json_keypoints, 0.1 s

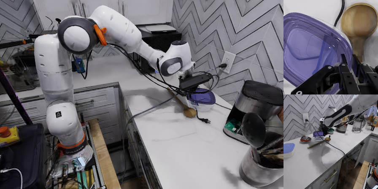R 660 -76 88, 32 -9 -94, -90 28 -33, 15. Camera 112 -558 582, 36 74 -57, 90 -44 -1
{"arm": {"points": [622.0, -65.4, 201.6, 675.9, -81.1, 94.1, 644.2, -71.4, 82.5]}}

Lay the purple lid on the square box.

{"arm": {"points": [620.3, -63.8, 200.3, 668.6, -77.9, 90.9, 650.6, -72.4, 84.1]}}
